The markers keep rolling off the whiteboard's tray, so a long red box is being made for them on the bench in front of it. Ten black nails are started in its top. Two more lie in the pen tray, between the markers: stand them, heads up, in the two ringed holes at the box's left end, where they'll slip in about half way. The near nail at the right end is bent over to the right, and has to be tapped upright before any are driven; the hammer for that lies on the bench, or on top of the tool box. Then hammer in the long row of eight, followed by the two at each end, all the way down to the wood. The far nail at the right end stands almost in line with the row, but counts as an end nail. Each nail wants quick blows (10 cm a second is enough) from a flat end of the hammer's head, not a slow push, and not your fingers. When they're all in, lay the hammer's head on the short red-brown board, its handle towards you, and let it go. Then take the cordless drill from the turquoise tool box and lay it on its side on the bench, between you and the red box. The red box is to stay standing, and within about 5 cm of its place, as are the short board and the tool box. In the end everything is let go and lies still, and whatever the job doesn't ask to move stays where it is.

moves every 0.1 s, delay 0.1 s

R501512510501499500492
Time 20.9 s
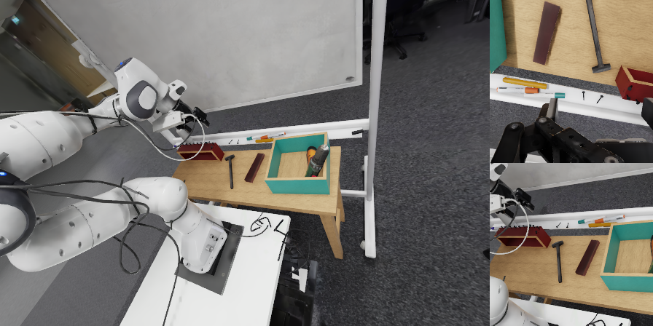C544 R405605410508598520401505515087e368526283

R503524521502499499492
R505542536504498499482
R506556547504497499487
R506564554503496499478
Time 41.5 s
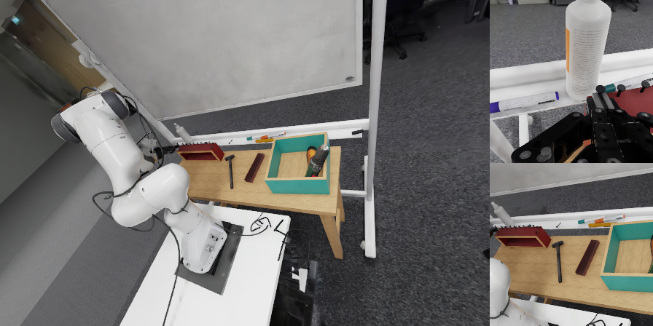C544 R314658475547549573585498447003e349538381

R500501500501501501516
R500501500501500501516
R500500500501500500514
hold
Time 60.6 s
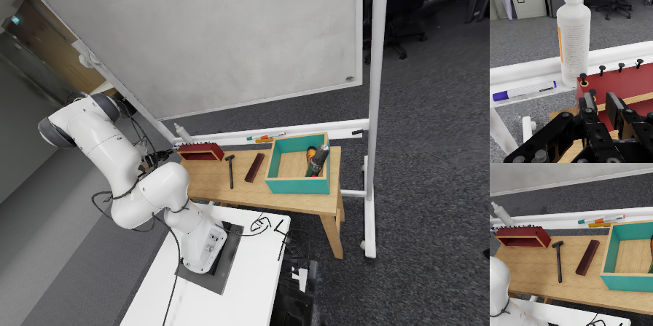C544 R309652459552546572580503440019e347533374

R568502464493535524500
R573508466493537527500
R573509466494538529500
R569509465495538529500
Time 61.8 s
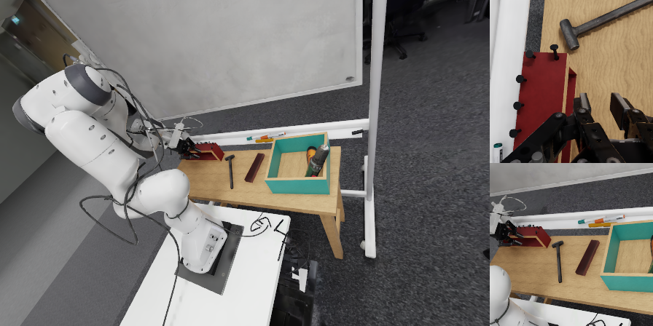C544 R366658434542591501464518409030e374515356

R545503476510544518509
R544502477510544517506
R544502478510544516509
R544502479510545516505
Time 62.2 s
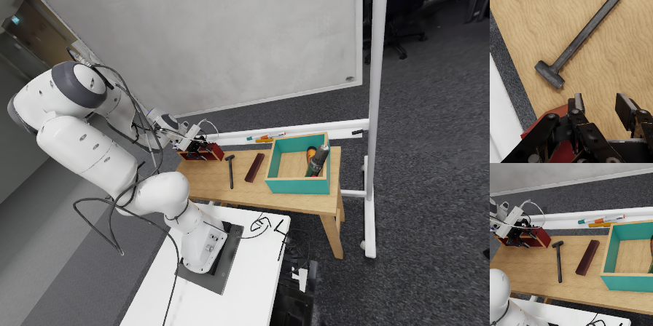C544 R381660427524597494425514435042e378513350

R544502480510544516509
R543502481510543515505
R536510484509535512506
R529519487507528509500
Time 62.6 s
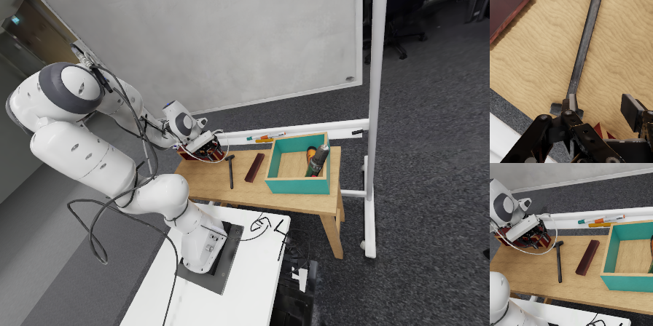C544 R393661422506600496403505475051e382512346

R518528492505516506500
R510534497503508503500
R505528501501503502500
R504521503
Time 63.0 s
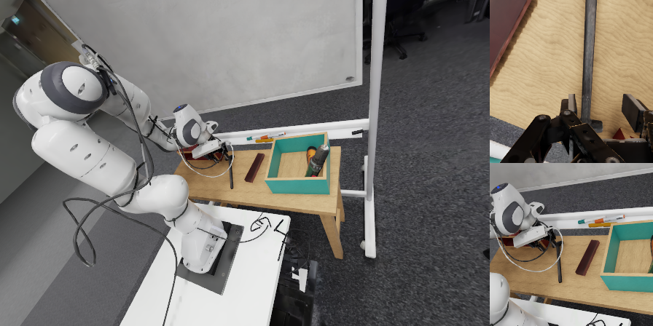C544 R397667419501600499401501488053e384512348

R504513504
R504507506
R504505507
R504504507
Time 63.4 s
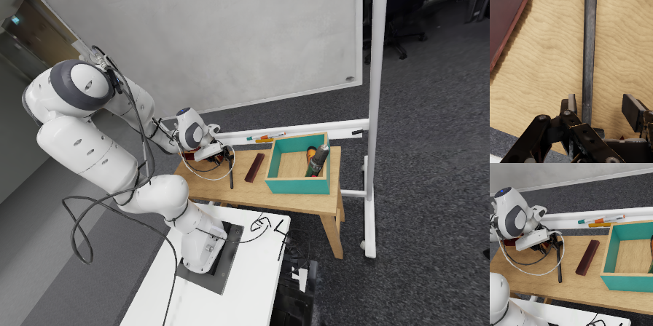C544 R397669418501600499401500489053e384513352

R504504506
R503504504
R502503502
hold
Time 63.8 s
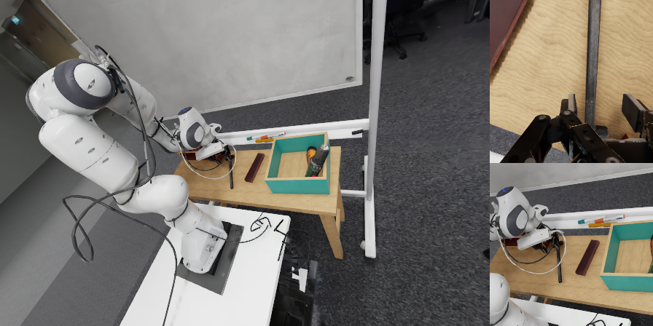C544 R398670420500600499401500489053e385514353

hold
hold
R499499499
R499499499
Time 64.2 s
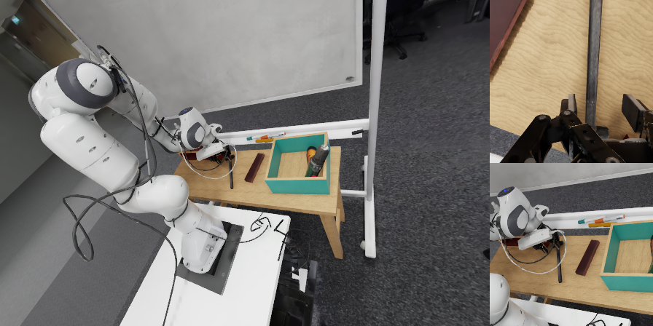C544 R398671420500600499401500488053e385514355

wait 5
R500511499500501499494
R500521499500501499494
R500524498
R500528498499501500492
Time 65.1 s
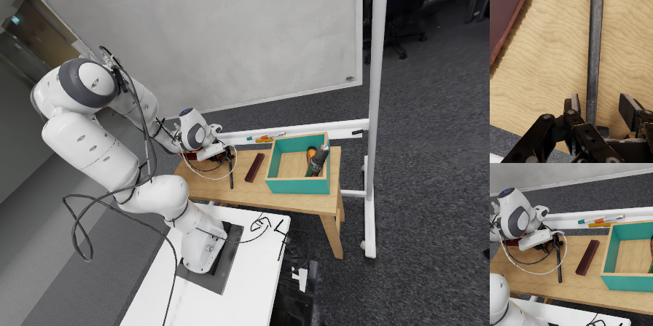C544 R398673420500600500401500488047e385515357

R500527499499501500492
R500525500499501500495
R500521502
R500518503
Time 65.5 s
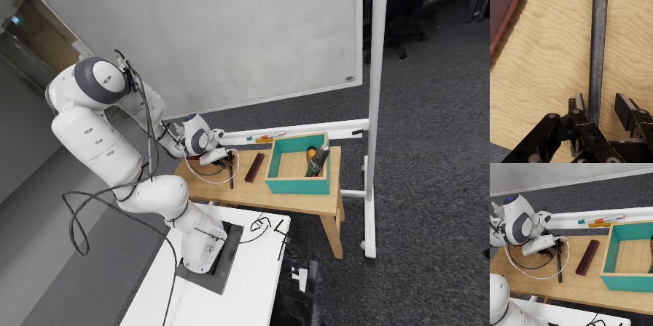C544 R398680418501600500401500488039e386518364

R500516504
R500515504
R500514504
R500514504
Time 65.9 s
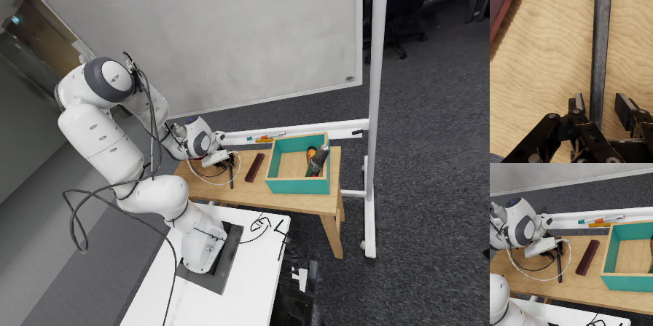C544 R398683419501600499401500488039e387520368

R500511503
R500508503
R500506503
R500504503
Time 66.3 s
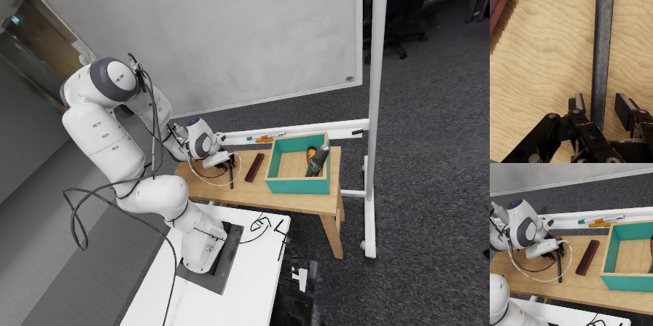C544 R398685419501600499401500488039e387521370

R500504503
R500504503
R500503502
R500503502
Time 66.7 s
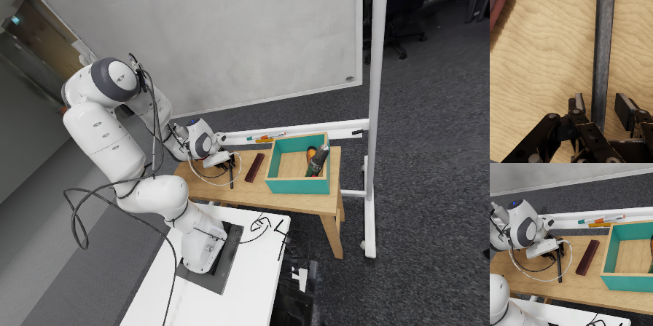C544 R398685419501600499401500488039e387522371

hold
hold
hold
R500499500500500500461
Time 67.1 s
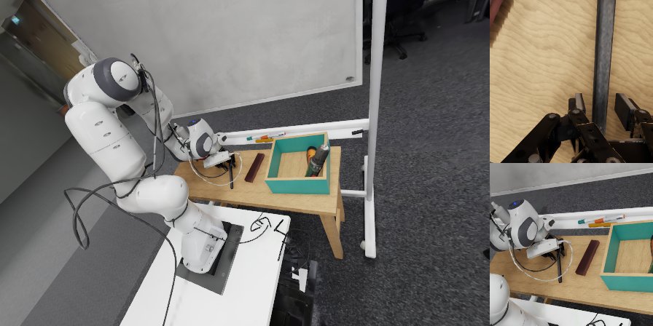C544 R398686420500600499401500489039e388522372

R500499499500500500461
R500499499500500500465
R500499499500500500475
R500499499500500500480
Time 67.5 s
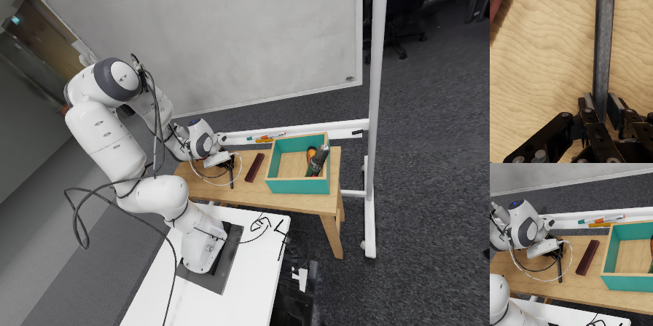C544 R398686420500600499401500489020e387522371

R500499499500500500480
R500499499500500500480
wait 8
R500487498
R499476498
R499463497499502500490
R498452497497504500490
R496446497494509500490
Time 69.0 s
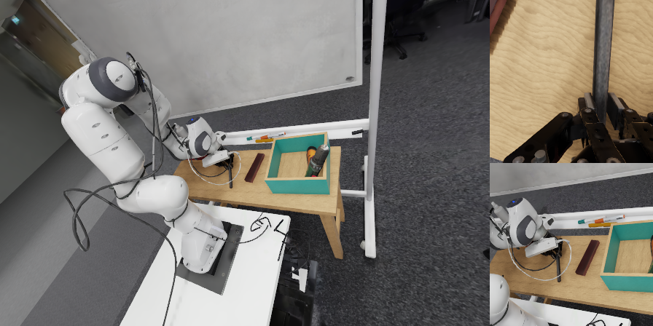C544 R398681419500600497400500491020e387519366

R495445496490514500490
R494446497487518500490
R493448500485520500490
R493450502485521500490
